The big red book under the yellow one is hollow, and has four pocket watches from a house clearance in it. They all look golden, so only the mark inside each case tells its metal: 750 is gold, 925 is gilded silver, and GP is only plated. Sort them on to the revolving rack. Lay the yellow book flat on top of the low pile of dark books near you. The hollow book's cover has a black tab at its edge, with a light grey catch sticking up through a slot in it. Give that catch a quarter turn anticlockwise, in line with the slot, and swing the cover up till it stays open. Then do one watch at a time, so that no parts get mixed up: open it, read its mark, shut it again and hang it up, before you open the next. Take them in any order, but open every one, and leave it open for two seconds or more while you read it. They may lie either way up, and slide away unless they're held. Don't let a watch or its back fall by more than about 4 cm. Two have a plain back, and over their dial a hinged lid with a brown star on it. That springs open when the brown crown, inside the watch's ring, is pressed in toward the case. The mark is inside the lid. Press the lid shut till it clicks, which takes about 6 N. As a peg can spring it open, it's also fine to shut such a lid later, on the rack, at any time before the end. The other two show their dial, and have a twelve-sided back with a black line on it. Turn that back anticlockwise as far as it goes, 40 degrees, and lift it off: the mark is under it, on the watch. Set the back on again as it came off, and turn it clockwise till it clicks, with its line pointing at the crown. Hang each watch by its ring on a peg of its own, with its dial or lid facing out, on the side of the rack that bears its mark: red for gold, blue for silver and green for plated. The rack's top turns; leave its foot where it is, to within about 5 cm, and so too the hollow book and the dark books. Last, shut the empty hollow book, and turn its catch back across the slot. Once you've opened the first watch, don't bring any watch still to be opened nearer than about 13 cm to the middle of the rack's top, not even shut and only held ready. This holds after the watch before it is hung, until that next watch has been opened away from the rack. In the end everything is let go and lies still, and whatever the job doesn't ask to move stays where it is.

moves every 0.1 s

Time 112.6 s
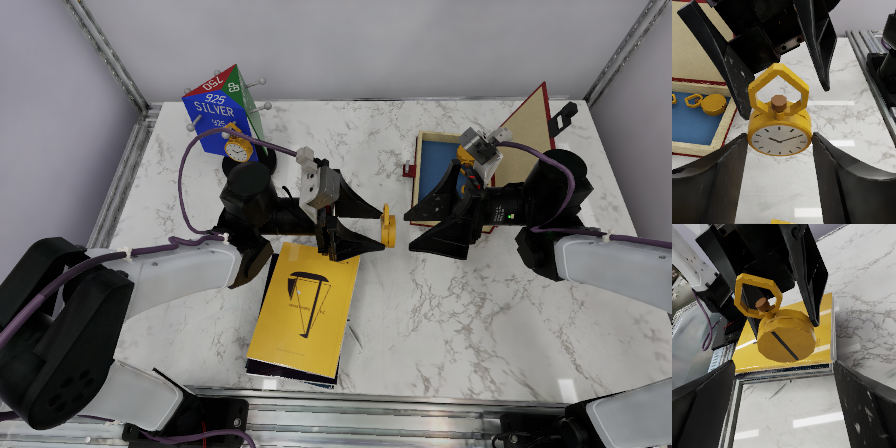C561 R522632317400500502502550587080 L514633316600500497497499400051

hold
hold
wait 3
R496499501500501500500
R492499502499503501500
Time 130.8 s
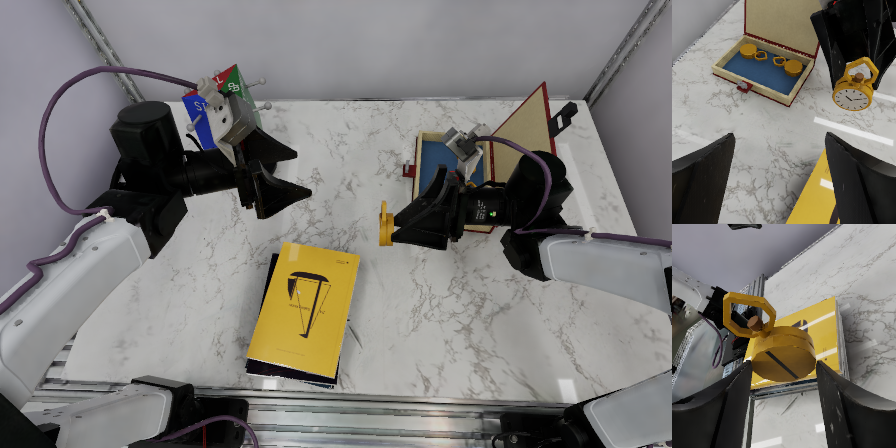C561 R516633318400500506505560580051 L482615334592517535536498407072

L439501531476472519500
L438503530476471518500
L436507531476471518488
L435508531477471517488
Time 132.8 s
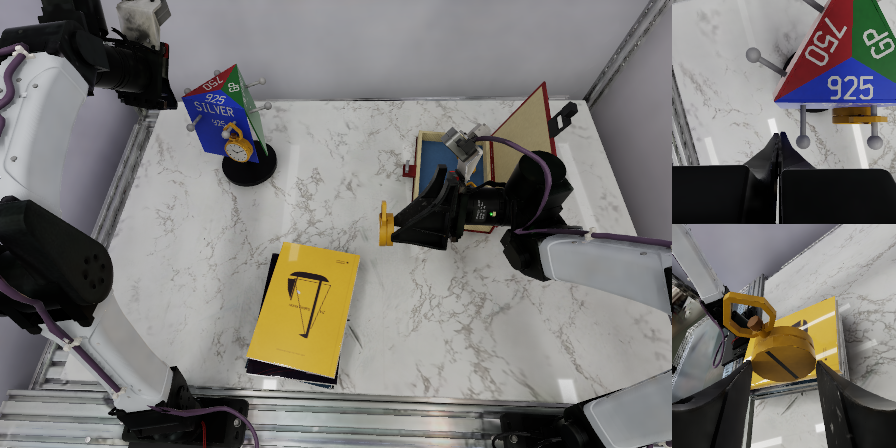C561 R516633318400500506505560580051 L423621377517572568596502474000

L501508506
L501507504
L501505502
hold
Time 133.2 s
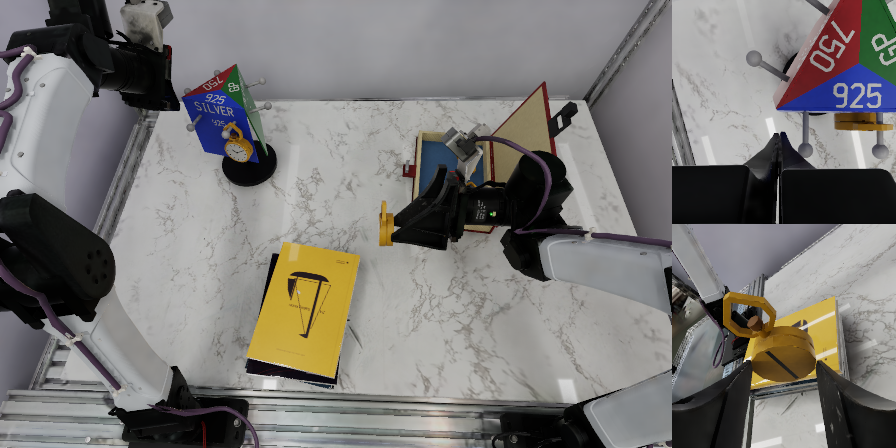C561 R516633318400500506505560580051 L423624378517572567597501475000

hold
L501498499
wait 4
L500511498
L498524496
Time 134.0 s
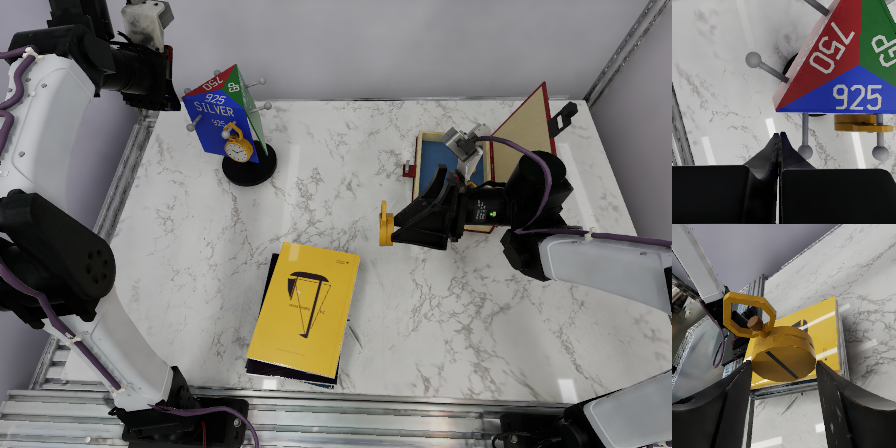C561 R516633318400500506505560580051 L423626378517573566597500474000

L498530496
L498522497
L499497500506501501500
L501483500507501501500
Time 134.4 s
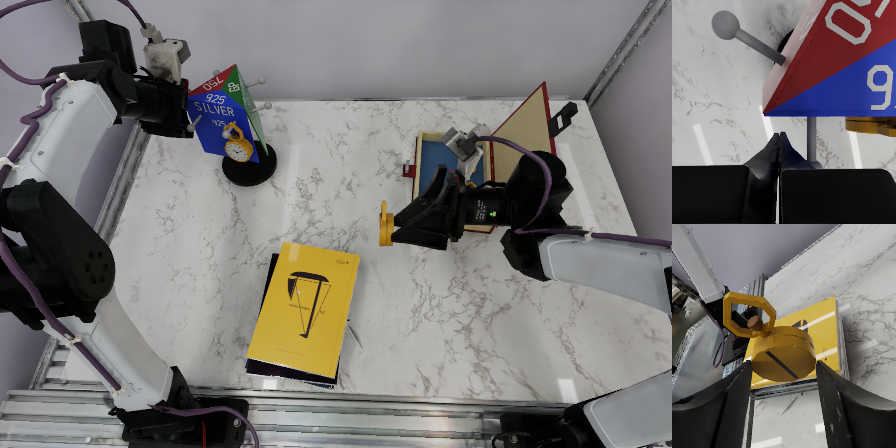C561 R516633318400500506505560580051 L423639376518577561597498475000

L509473493507501501500
L517471485506501501500
L521475481506496501500
L520478481506491501500
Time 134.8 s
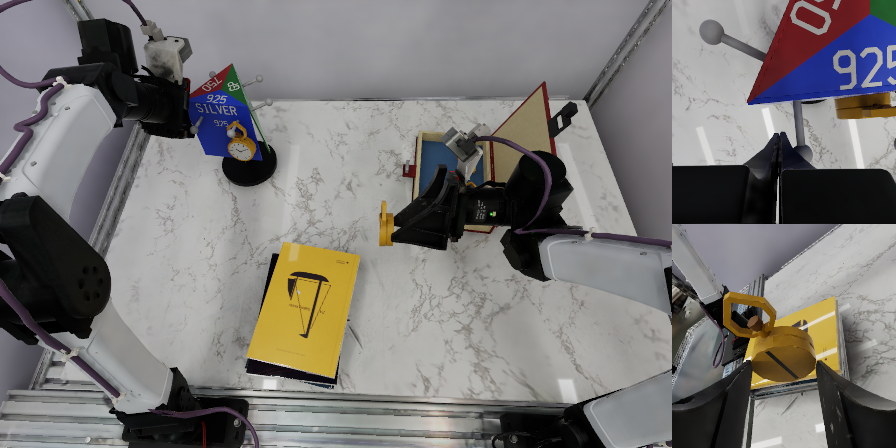C561 R516633318400500506505560580051 L427636372516576563597500475000

L520483483506486501500
L519485486506483501500
L519486489506481500500
L519487491506480500500
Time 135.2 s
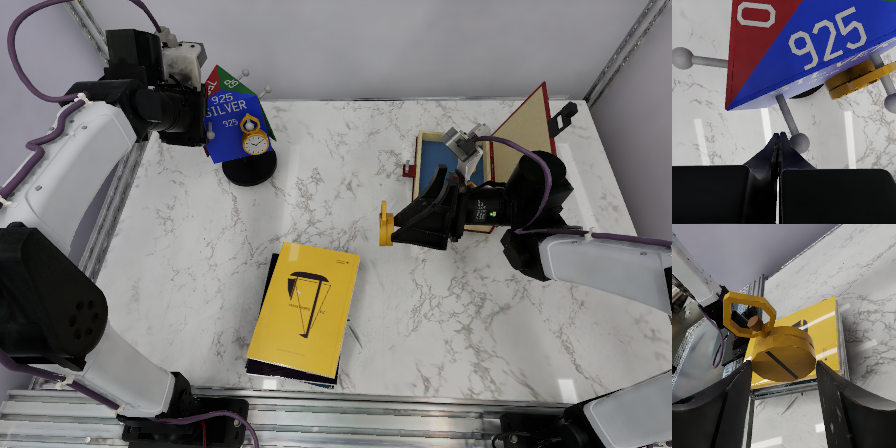C561 R516633318400500506505560580051 L435635368507574566599502487000

L519487495506479500500
L519487496505479500500
L520488500505479500500
L520488502505478500500
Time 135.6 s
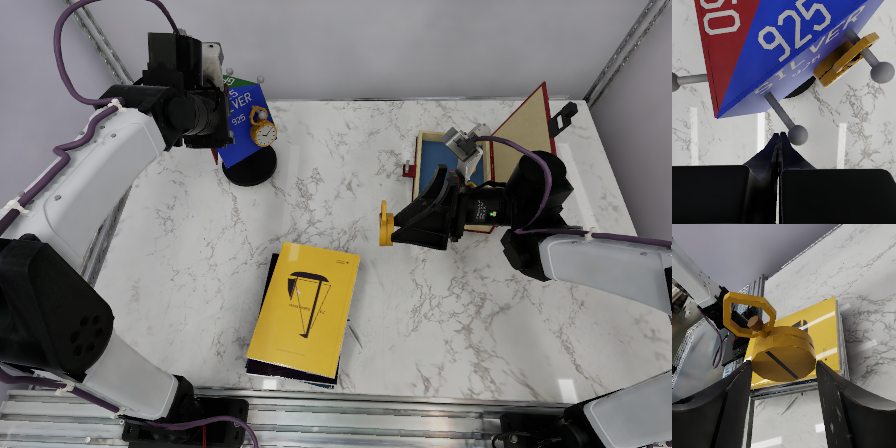C561 R516633318400500506505560580051 L442635366497573568600503501000

L519488506505478500500
L519489510504478500500
L517490515504480500500
L517492516503483500500
